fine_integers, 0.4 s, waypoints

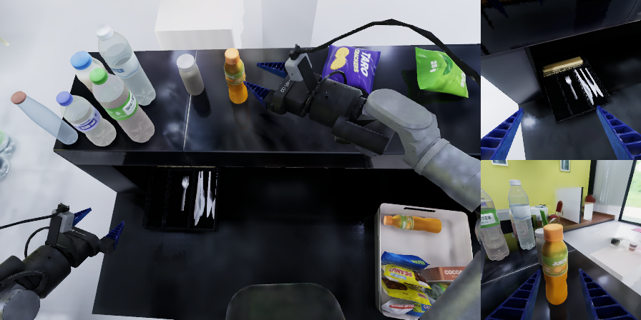R 591 -8 522, 58 81 -7, 81 -58 0, 54. L 340 408 313, 75 -33 -57, -39 -92 1, 103. Camera 141 -10 1099, 39 7 -92, -4 -100 -9
59110,-839,52202,-17178,-8846,-16024,5447,34047,40768,31323,25681,-5137,13424,10340

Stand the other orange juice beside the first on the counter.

47114,-282,48751,-16131,-13642,-13043,5360,34047,40768,31323,25681,-5137,13424,10340
